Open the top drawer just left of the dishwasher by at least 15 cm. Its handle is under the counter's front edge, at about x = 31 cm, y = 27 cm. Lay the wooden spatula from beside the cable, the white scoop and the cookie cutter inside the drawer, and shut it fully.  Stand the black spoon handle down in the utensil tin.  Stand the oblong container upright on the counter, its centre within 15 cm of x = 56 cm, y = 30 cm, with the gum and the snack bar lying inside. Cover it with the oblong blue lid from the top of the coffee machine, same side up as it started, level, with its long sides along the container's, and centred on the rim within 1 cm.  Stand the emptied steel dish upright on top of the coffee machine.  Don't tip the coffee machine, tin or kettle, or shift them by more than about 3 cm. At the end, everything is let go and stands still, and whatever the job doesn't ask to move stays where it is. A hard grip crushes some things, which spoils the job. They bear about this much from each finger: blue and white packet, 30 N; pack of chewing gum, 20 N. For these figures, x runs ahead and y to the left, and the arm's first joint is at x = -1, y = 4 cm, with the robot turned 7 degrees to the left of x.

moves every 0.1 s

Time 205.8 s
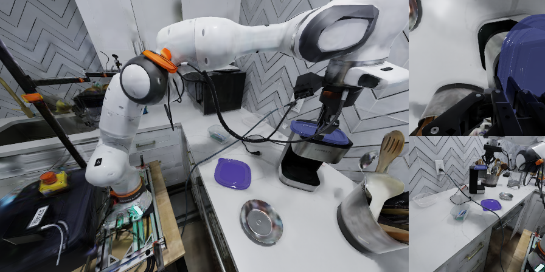C535 R590565330511599502553492584012e465524343

R499502500
hold
R499502501
R499502501
R499501501
R499501501
hold
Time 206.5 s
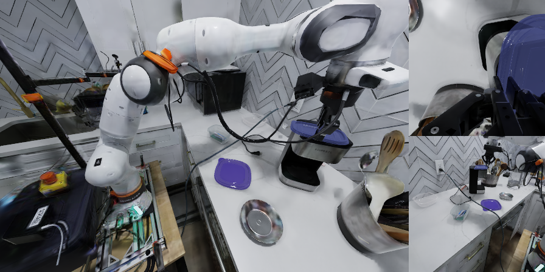C535 R590565330511599502554492584012e466524343

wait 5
R498498501
R497495501
R492488502
R488482504
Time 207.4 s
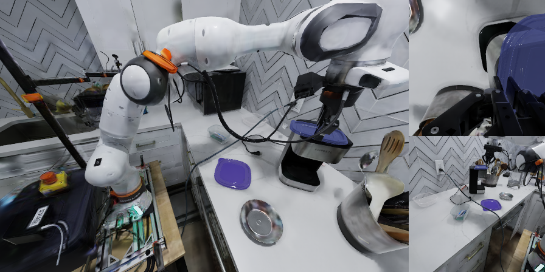C535 R589565330510599503554492584012e465524343

R479478513
R470476521500501498490
R473478519
R467484523499503498490
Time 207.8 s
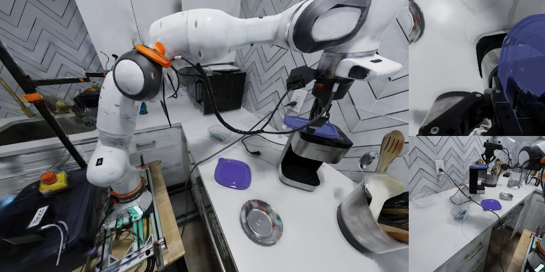C535 R583561336508600504553492585012e461520344

R464490525499504497490
R462495528499504496490
R459498531500504496490
R456499533501504496490
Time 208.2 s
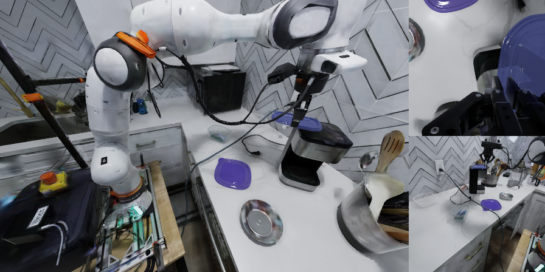C535 R575561344508600503555493583012e450514345

R455499533501503496490
R465499524501502496490
R465499524501502496490
R465500525501503495490
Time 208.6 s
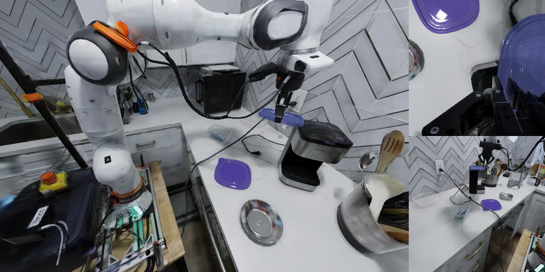C535 R565561353508600504557492582012e440508343

R462501529500503495490
R470500524500502495490
R468499526500502495490
R467500526500503495490
